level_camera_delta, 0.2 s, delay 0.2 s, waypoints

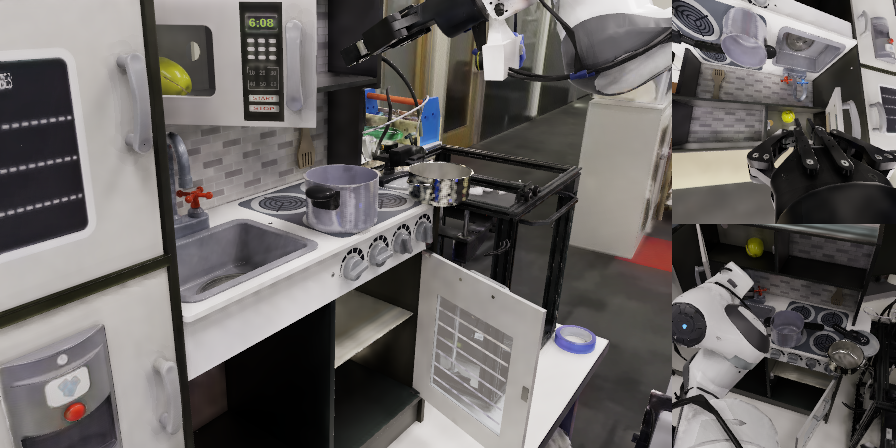R 25 74 784, -80 48 36, -40 0 -92, 16. Camera 886, 0 36 93, 100 -1 0

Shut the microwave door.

R510500420499500498484
